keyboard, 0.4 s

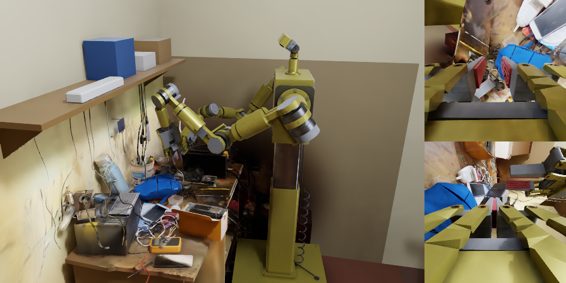R -179 703 1709, -36 41 -84, -16 -91 -38, 0. L -166 685 1629, 16 91 37, -87 31 -38, 27. Camera 928, 0 34 94, 100 0 0

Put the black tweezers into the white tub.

R> d1 w8 z30 L> d2 r1 s1 i4 e23 j9 z3
